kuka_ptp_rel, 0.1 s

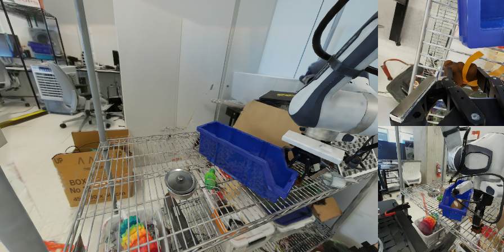R joints 12 44 -20 -115 33 154 34, 570 -98 29, 0 1 -100, 92 40 1, 35. Camera 288 406 372, 87 -26 -41, -24 -97 9

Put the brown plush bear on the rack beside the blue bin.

PTP_REL {A1 -0.03, A2 -0.05, A3 0.10, A4 -0.17, A5 0.11, A6 0.34, A7 -0.05}
GRIP(71.8)
